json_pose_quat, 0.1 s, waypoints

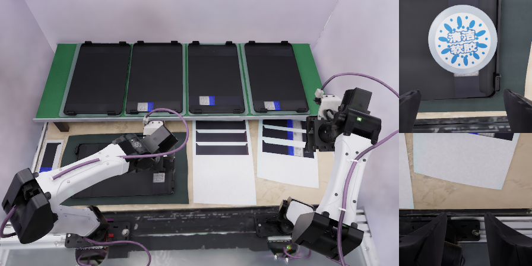R 179 -370 223, 43 -1 -90, -2 -100 0, 41. L 187 120 108, 46 -2 -89, -5 -100 0, 89. Camera -180 19 963, 49 -6 -87, -6 -100 3
{"right": {"position": [0.179, -0.370, 0.223], "rotation": [0.005, 0.976, -0.011, 0.219], "gripper": 0.041}, "left": {"position": [0.187, 0.120, 0.108], "rotation": [0.007, 0.972, -0.024, 0.234], "gripper": 0.089}}

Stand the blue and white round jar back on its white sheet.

{"right": {"rotation": [0.006, 0.976, -0.008, 0.215], "gripper": 0.040}, "left": {"position": [0.192, 0.119, 0.116], "rotation": [0.006, 0.967, -0.010, 0.255], "gripper": 0.090}}
